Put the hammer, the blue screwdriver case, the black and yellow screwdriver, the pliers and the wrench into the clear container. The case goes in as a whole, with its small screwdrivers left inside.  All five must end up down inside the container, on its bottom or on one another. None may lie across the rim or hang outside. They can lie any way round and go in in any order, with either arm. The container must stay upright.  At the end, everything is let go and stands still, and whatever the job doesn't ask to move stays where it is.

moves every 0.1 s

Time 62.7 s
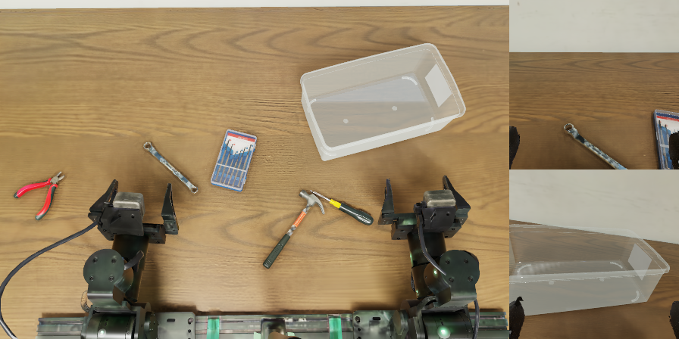C571 R572681308500511599599485502093 L450685307507515599600501493094

R493502502497497503500
R486503504494495505500
R471503507488490510500
R461496509485488515500
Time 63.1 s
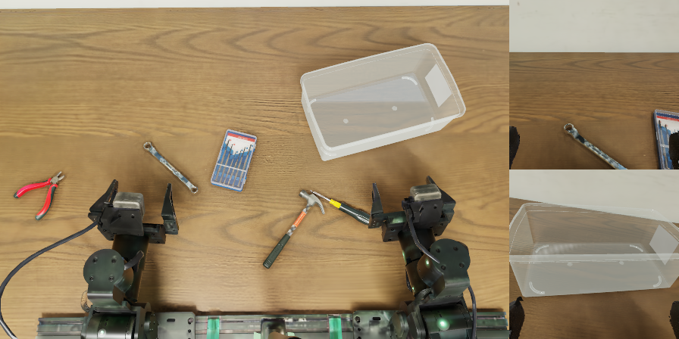C571 R568687309493522597599488510093 L450685307507515599600501493094

R455488512483489518500
R451486515481490519500
R449488516478493519500
R446490517476496518500
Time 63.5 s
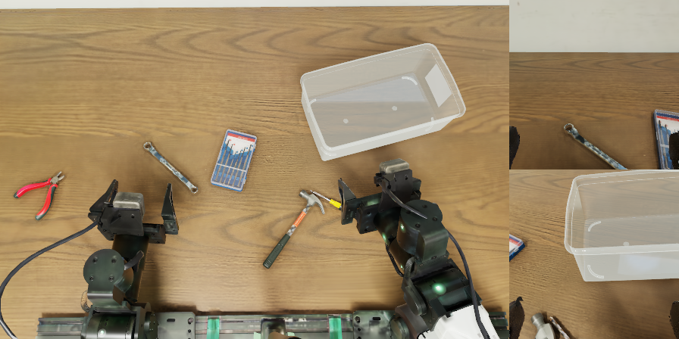C571 R549690312472549583596509527093 L450685307507515599600501493094

R444493517474499516500
R442494518474502514500
R442495519474505511500
R441494521474508509500
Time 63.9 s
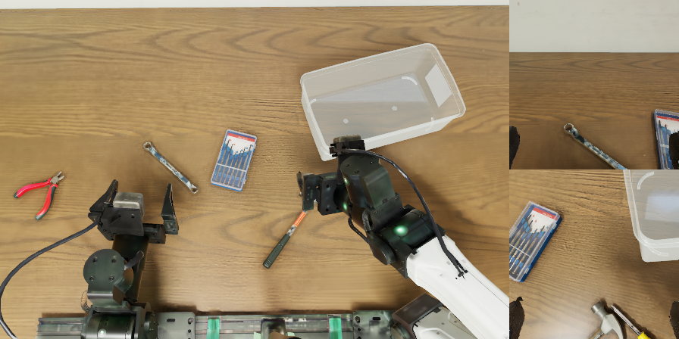C571 R530695316467574559594524522093 L450685307507515599600501493094

R440495523475511506500
R440497524476513504500
R441497524479515501500
R442497524481517500500
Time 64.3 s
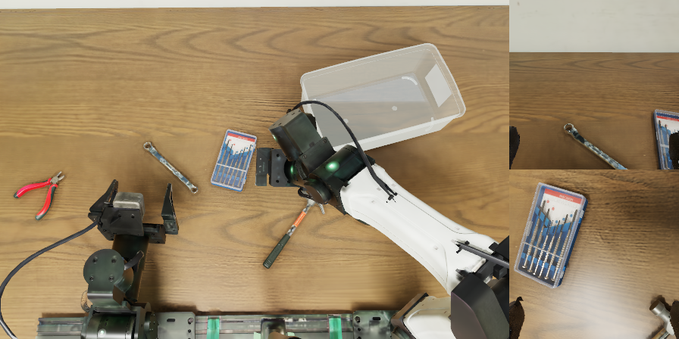C571 R512698321475590535597525505093 L450685307507515599600501493094

R447495523484517498500
R451495523486517497500
R457496522489516497500
R460497521492515497500
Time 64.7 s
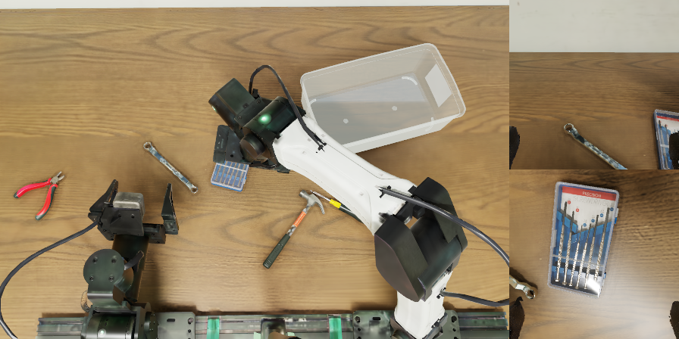C571 R497699326486597519598516488093 L450685307507515599600501493094

R468500517495513497500
R473502514497511497500
R482506511498508498500
R487508510500506499500
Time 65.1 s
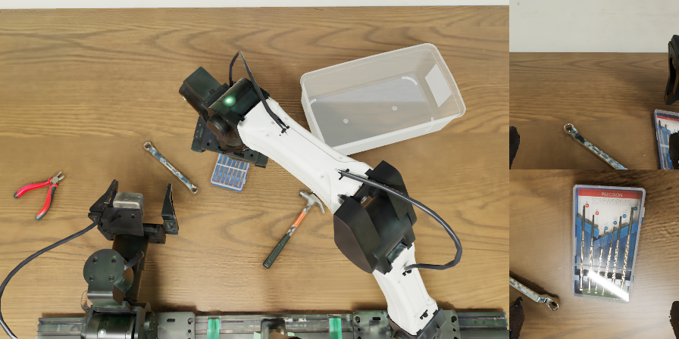C571 R489702329491599513597512479093 L450685307507515599600500493094

R493505507501505499500
R496501505501503499500
R496498504
R496498505
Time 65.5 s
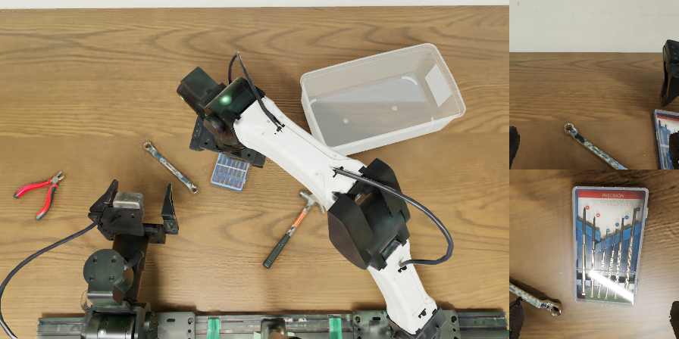C571 R489703329492599513596511476093 L450685307507515599600500493094

R497498504
R497499504
R498499503
R499500502
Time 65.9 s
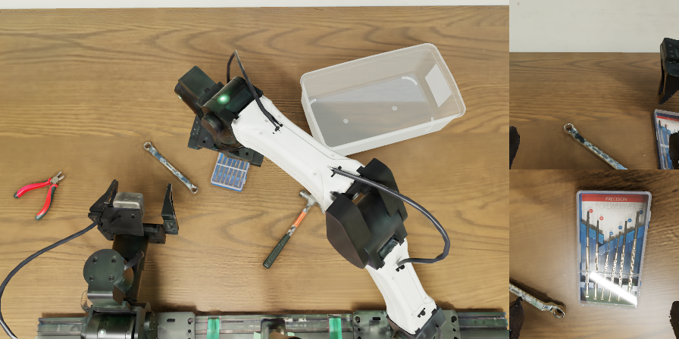C571 R488703330492599514596511476093 L450685307507515599600500493094

hold
hold
hold
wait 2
R501514503499501499500
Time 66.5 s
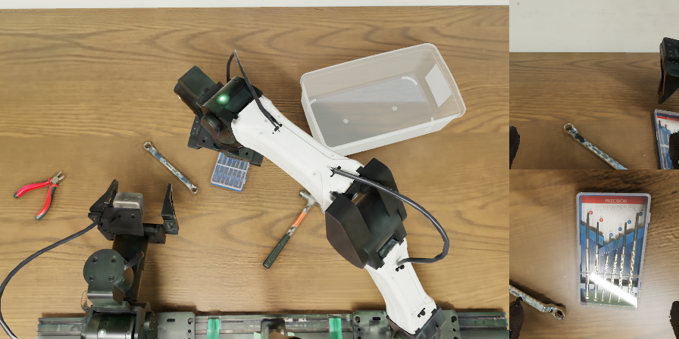C571 R488703330493599514596511475093 L450685307507515599600500493094

R503527506498502497500
R506542506496503494500
R506550507496503494500
R506544506497502495500
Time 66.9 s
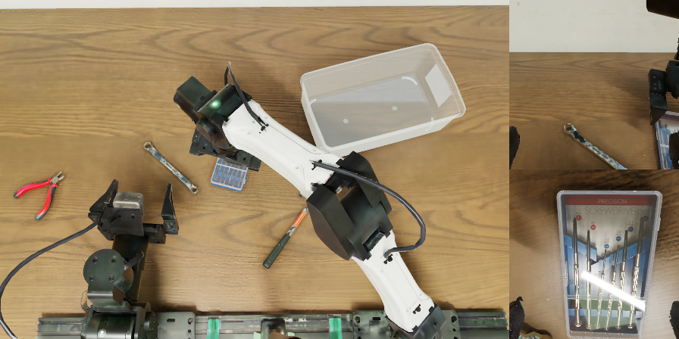C571 R488716331499599510596504474093 L450685307507515599600500493094

R506535504497502496500
R508525503498502496500
R507520503499501497500
R505511504
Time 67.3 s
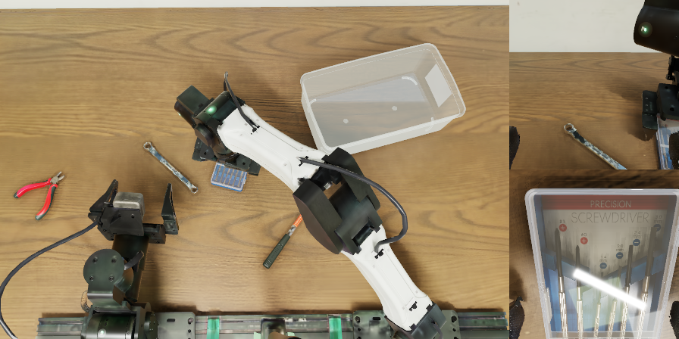C571 R489723331503600507596499474093 L450685307507515599600500493094

R505506504
R505504503
R505504503
R504504503
R504504503
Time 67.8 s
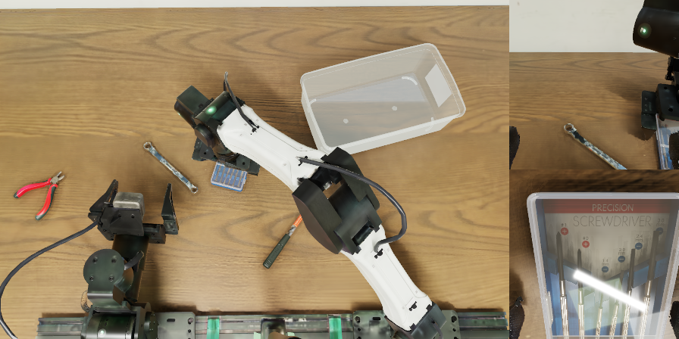C571 R489723331503600508596500474093 L450685307507515599600500493094

R505504502
R506504501
R505504500
R503503499
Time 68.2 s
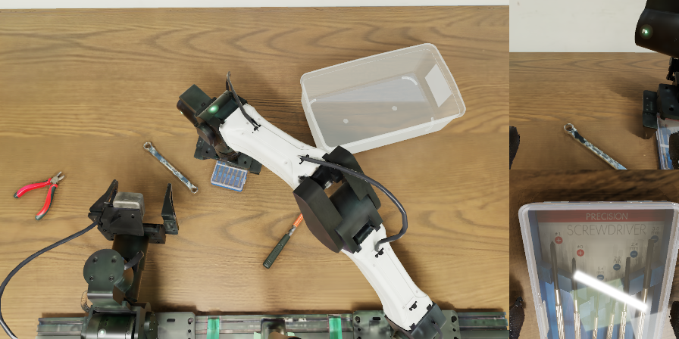C571 R490724332503600508596500473093 L450685307507515599600500493094

R501502499
R501502498
hold
hold
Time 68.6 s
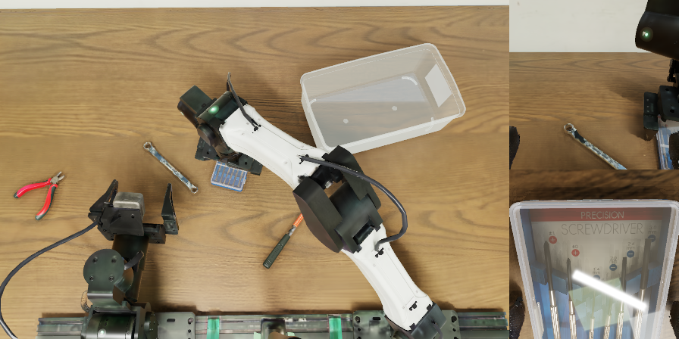C571 R490725332503600508596499473093 L450685307507515599600500493094

hold
hold
R500500500500500500460
R500500500500500500460
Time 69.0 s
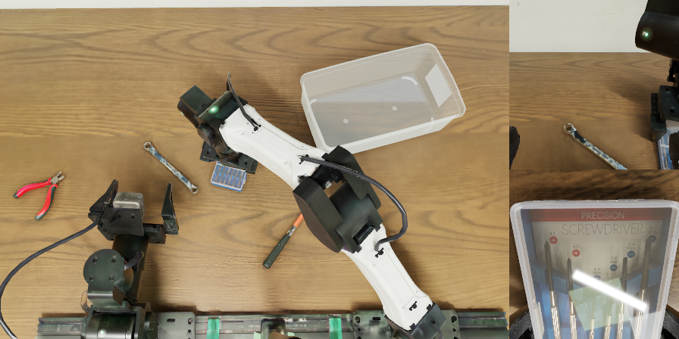C571 R490725332503600508596499473072 L450685307507515599600500493094

R500500500500500500460
R500500500500500500460
R500500500500500500460
R499499500500500500460
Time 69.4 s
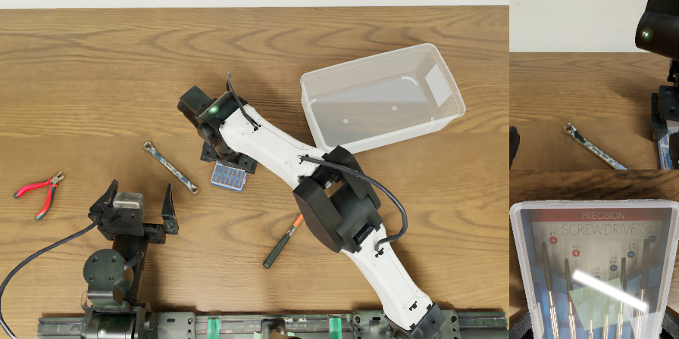C571 R490725332503600508596499473069 L450685307507515599600500493094

R497487502502500503490
R495475504504500505490
R498459507506501507490
R500443510508502508490
R515421516509506509490
R529405521510510510490
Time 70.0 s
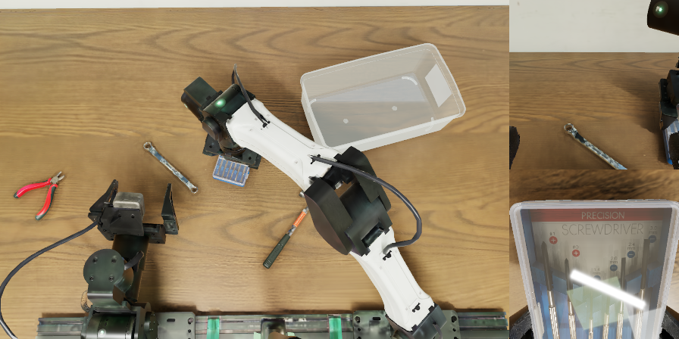C571 R493716333501599510595502470069 L450685307507515599600500493094

R545402526509515509490
R553406529508518508490
R559420530507522507490
R564433530507524506490
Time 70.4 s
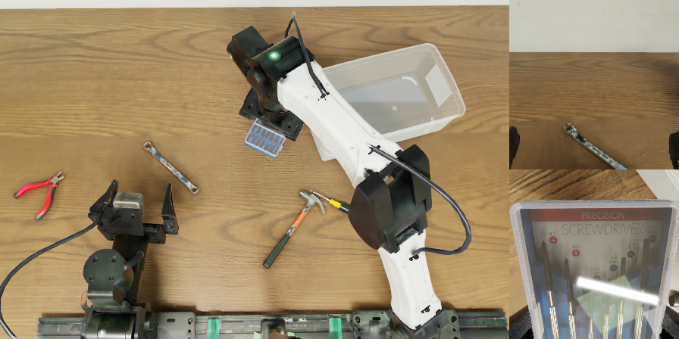C571 R514695342503599511587503451070 L450685307507515599600501493094

R570449529507527506490
R574460529508529506490
R577472527509531506490
R578483524510531506490
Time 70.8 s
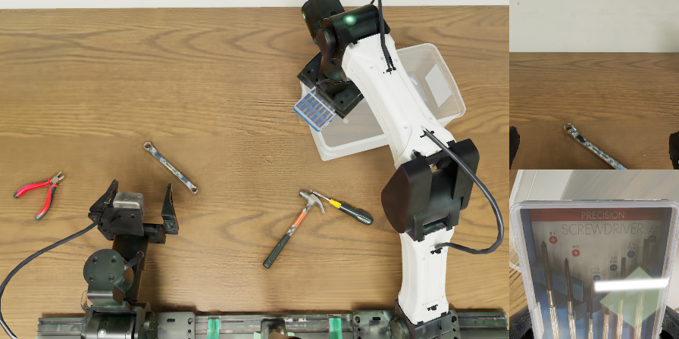C571 R541691353505599513567507426070 L450685307507515599600500493094

R576493522510531505490
R575498520509530504490
R566495518509526504490
R559490516509522503490
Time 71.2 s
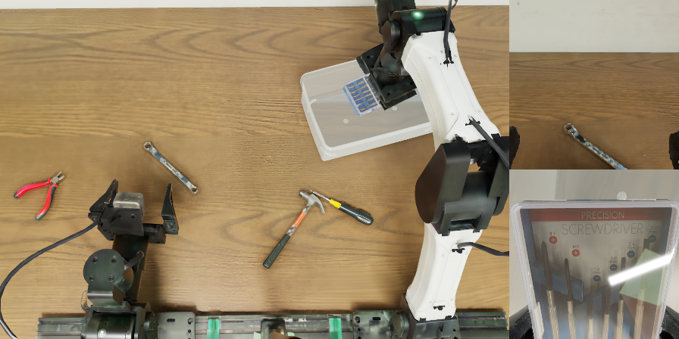C571 R567696360507598518540514409070 L450685307507515599600500493094

R541485512507516502490
R528484509505511502490
R512484508504506501490
R504485508504503501490
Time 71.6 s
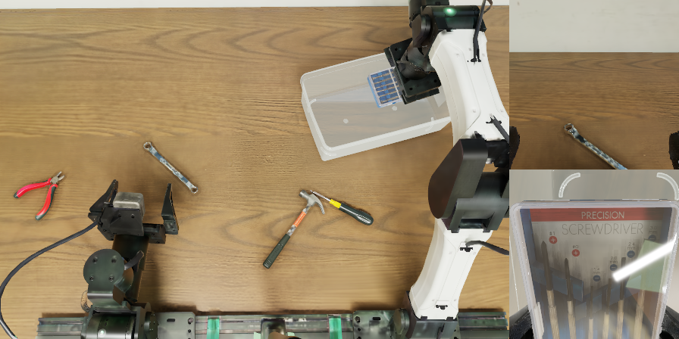C571 R577695362509598520530517406070 L450685307507515599600500493094

R500488506504502501490
R499488505503501501490
R499489503503501501490
R499489504503501501490
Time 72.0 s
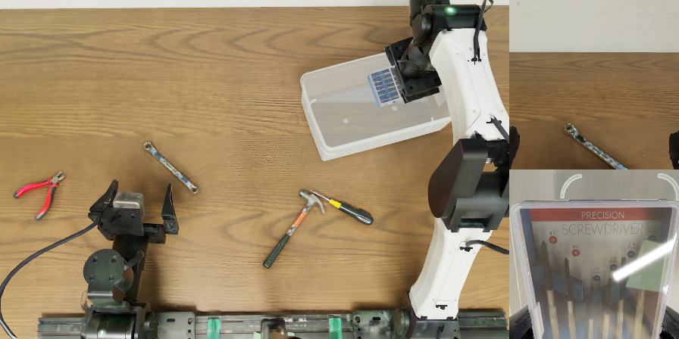C571 R577694363509597520529517406070 L450685307507515599600500493094

R499490503503501501490
R500490503
R500493501
R499494501
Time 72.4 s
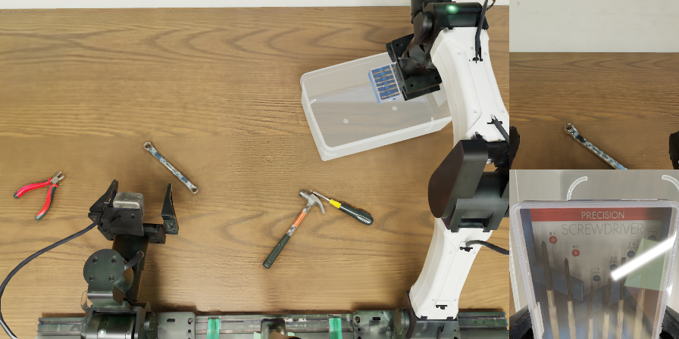C571 R577693364508597522528519406070 L450685307507515599600500493094

R500495500
R500496500
R500496500
R500496500
R500496500
R500496500
R500496500
R500496500
R500496500
R500496500
R501509501498500500490
R501523502495501500490
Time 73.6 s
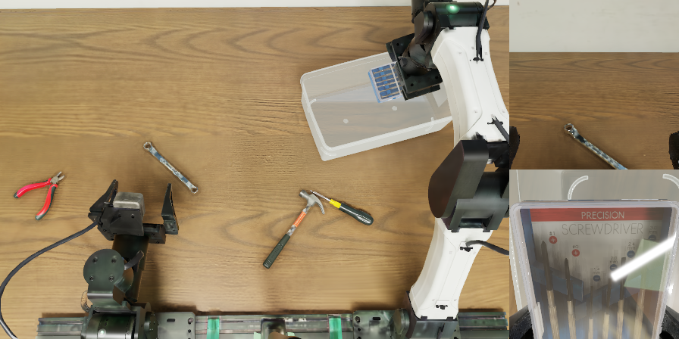C571 R577692364508597523528520406070 L450685307507515599600500493094

R502544502491501500490
R502566501486501500490
R502580496482501500490
R502580494483501500490
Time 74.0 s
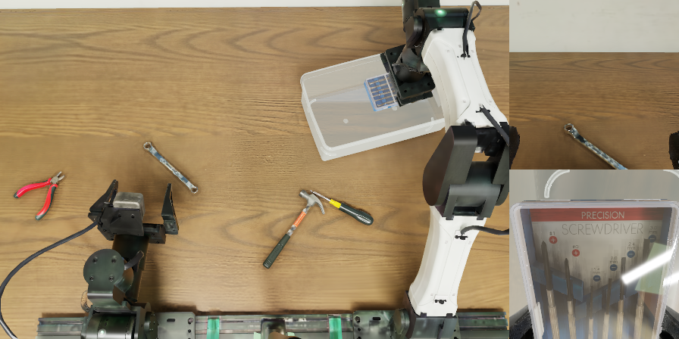C571 R577703364508599514528511405070 L450685307507515599600500493094

R501563494487501499490
R501551493489501499490
R501543492490501499490
R501540492491501499490
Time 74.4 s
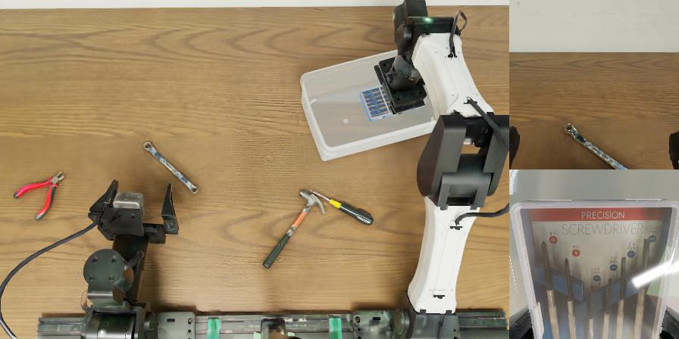C571 R577715363508600505527503404070 L450685307507515599600500493094

R501533494493500499490
R501528495494500499490
R501526495495500499490
R501526495495500499490
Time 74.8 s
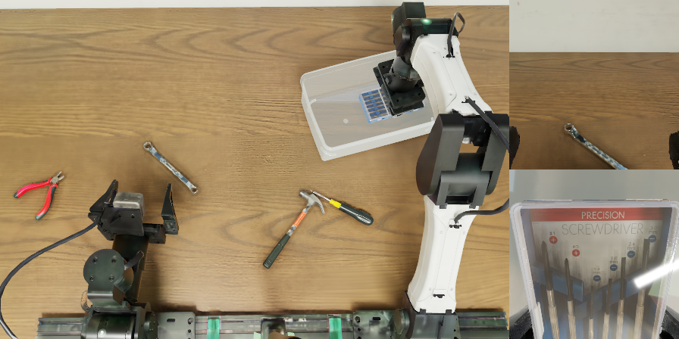C571 R577716363508600505527502404070 L450685307507515599600500493094

R501526495494500499519
R501527493494500499519
R501523494495500499517
R501515495496500499500
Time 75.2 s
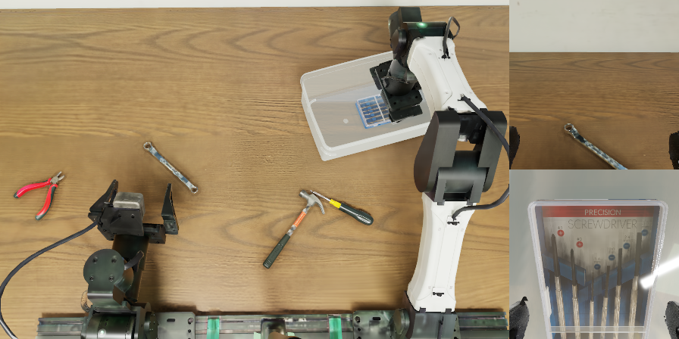C571 R577720363508600502527500404088 L450685307507515599600500493094

R501509494497500499500
R501507495
R500505496
R500503498
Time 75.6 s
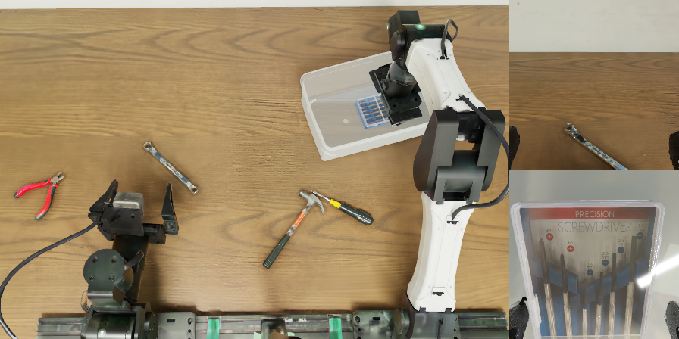C571 R578722362509600500527498404088 L450685307507515599600500493094

R499502499
R499502499
hold
hold
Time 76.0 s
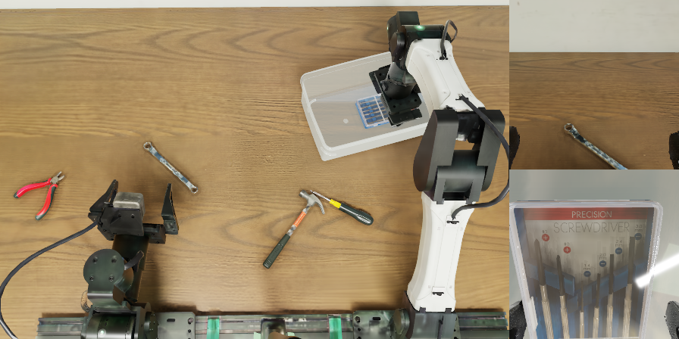C571 R578722361509600500527497404088 L450685307507515599600500493094

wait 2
R499488503503500500500
R499476505505500500500
R499461506509500500500
R499445508512500500500
R494432505512499500500
R488425503511497501500
R474423493507494501500
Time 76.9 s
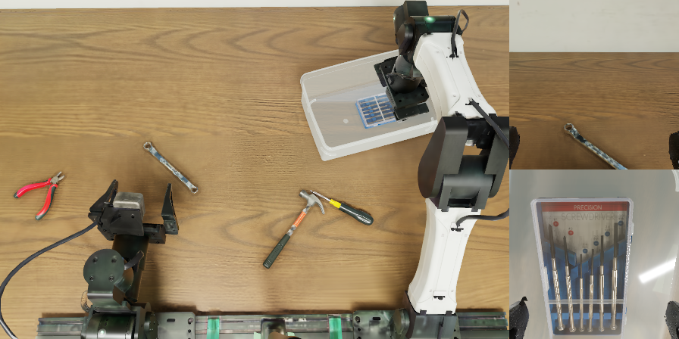C571 R577711360509600502527500404088 L450685307507515599600500493094

R460421487505491501500
R447424475505488502500
R442428468508487502500
R443441456510487503485
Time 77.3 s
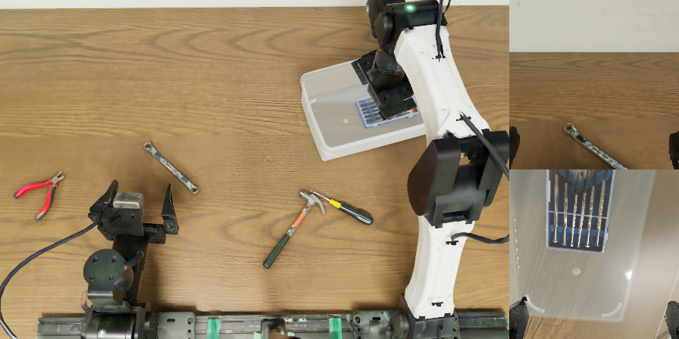C571 R561694350509600502540499408084 L450685307507515599600500493094

R445457443508487504485
R449475439509486505476
R451486438511485506482
R454496435511484507482
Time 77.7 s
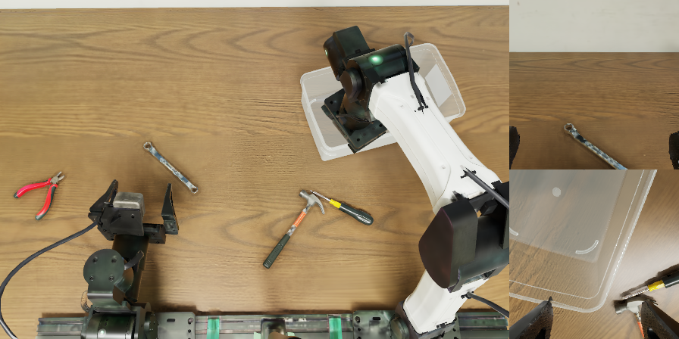C571 R546690333506599510553506416057 L450685307507515599600500493094

R455501433510483508490
R457507434508481508495
R458512436506480507500
R465516446504481506500
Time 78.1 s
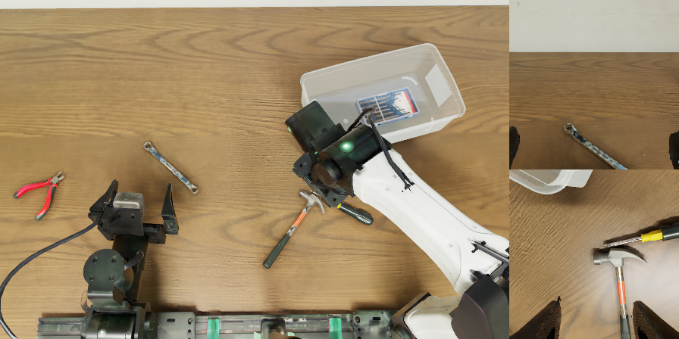C571 R530697309496598519572516433046 L450685307507515599600500493094

R471517455502484505500
R481514471501489504500
R487510482501493504500
R492501492501497504500
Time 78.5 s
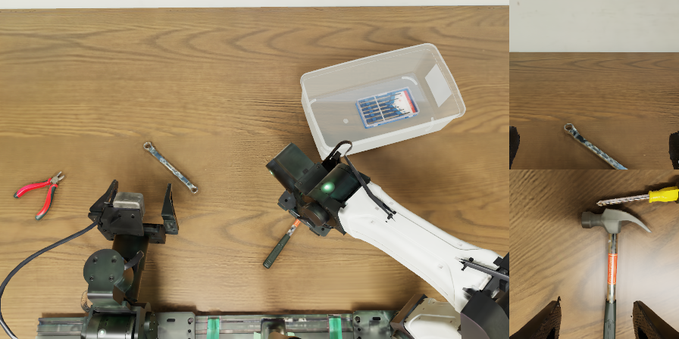C571 R525705300493598519579517442046 L450685307507515599600500493094

R495495495501498504500
R495491497502498504500
R495491497501498504500
R494490498502498504500
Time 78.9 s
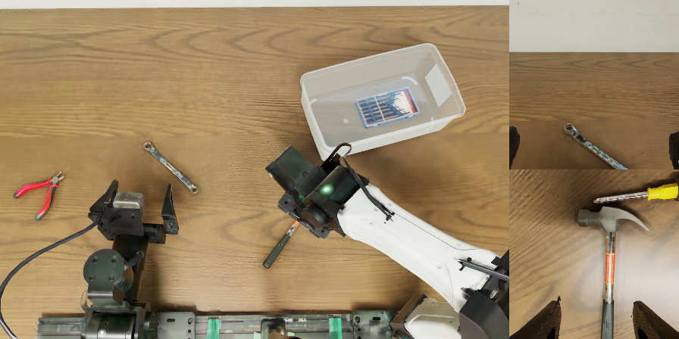C571 R525706299494598518580516442046 L450685307507515599600500493094

R494490498502498504500
R495491498502499504500
R497494499
R498498499
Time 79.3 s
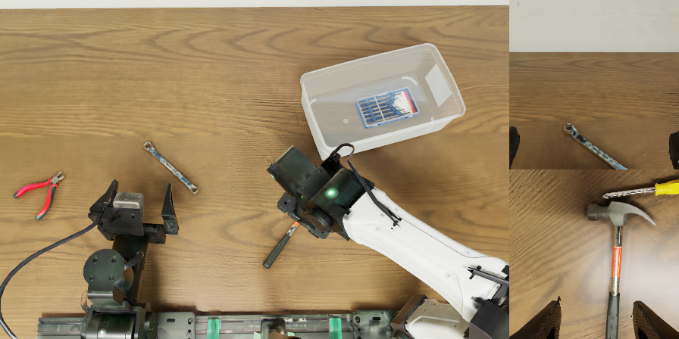C571 R523703299490597520580520443046 L450685307507515599600500493094

hold
hold
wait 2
R501513502497500497500
R501527503495501494500
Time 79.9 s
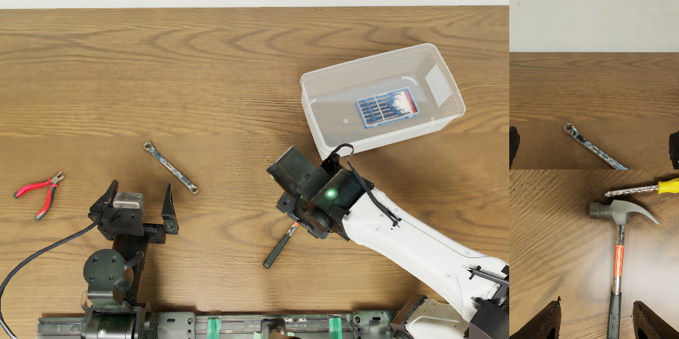C571 R523704299490597520580520443046 L450685307507515599600500493094

R504543502491501490500
R507553500489501487500
R509546499491501488500
R509537499493501490500
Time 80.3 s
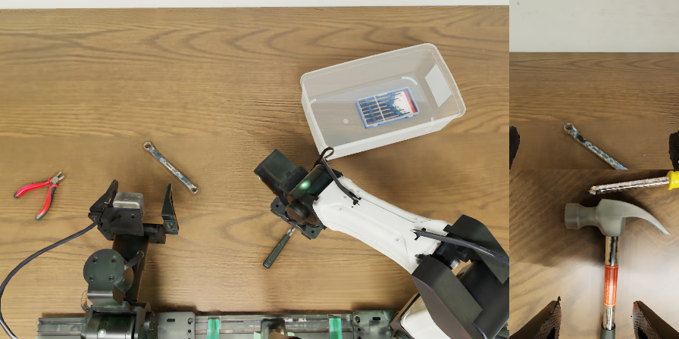C571 R523718299499599510581507442046 L450685307507515599600500493094

R508526500496501492500
R508522501497501493500
R508515502498501494500
R507511501499501495500
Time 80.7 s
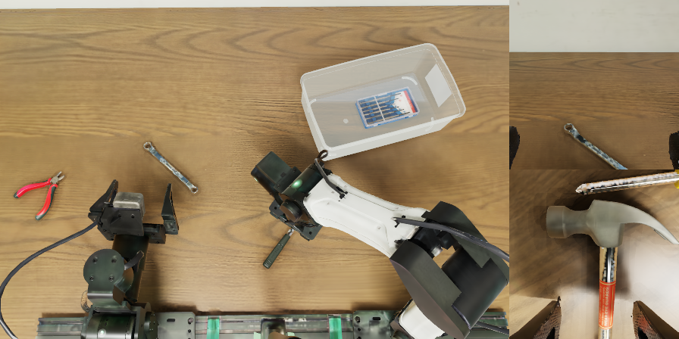C571 R523723298502600507581502442046 L450685307507515599600500493094

R506508502499501496500
R507507502499501496500
R506507502499501496500
R506507501499501496500
R505505501500500497500
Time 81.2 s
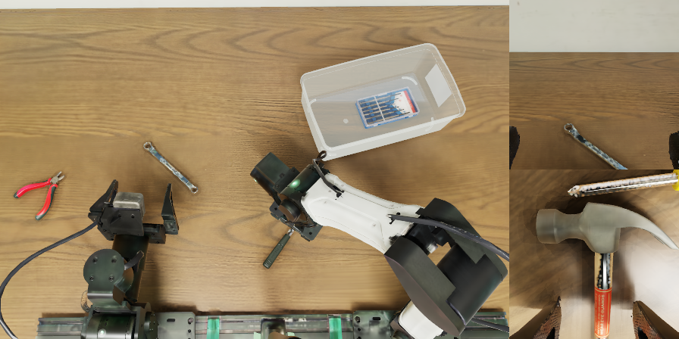C571 R524724298505600506581500441046 L450685307507515599600500493094

R503502502
R502501502
hold
hold
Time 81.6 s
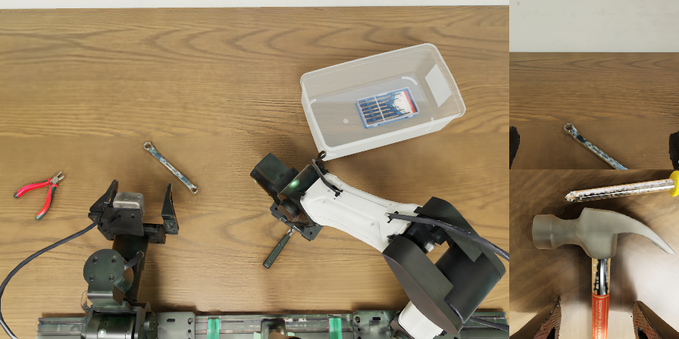C571 R525725299506600507581499441046 L450685307507515599600500493094

hold
hold
R500499501500500500460
R500499500500500500460
R500500501500500500478
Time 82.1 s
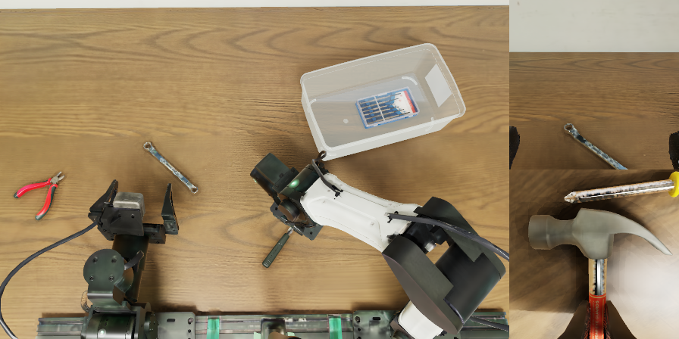C571 R525725299506600507581499441009 L450685307507515599600500493094

R500500500500500500491
R500500500500500500492
R500500500500500500492
R496488504503500503492
R493476508507500507492
R493465509510501510492
R493455510512501512492
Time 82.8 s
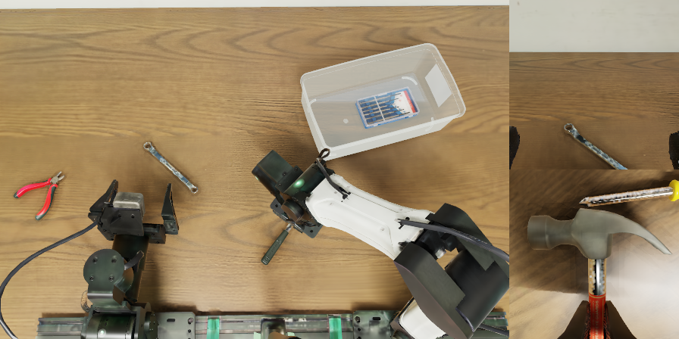C571 R524720300501599512581506441009 L450685307507515599600500493094

R510447507512505511492
R527443503511509510492
R545439510510516508492
R552438519510521507492
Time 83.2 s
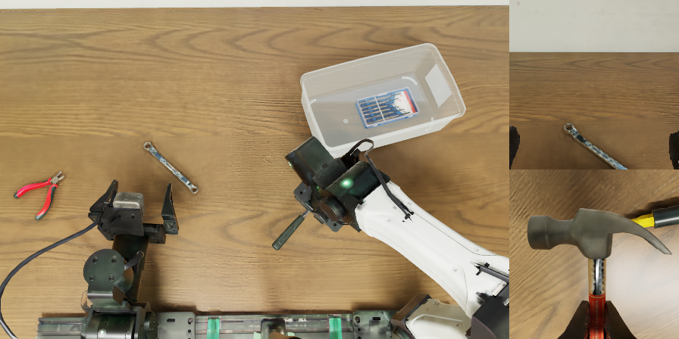C571 R531704303495597522573519435009 L450685307507515599600500493094

R555443533507525504492
R550441548507526504492
R545446561506525503492
R544457567503523501492
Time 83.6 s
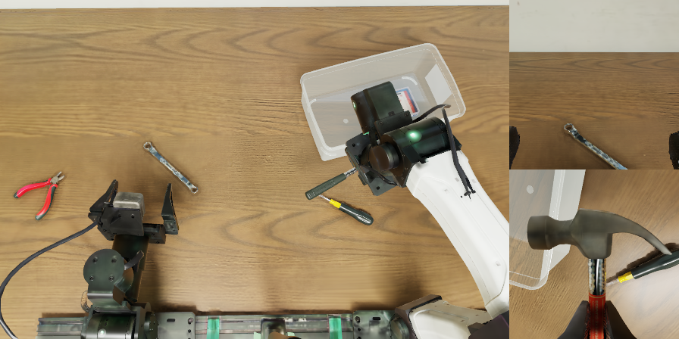C571 R554687319502597525545521413009 L450685307507515599600500493094

R539473571500519500492
R536480575499516500492
R527492569499511500492
R520501564500508500492
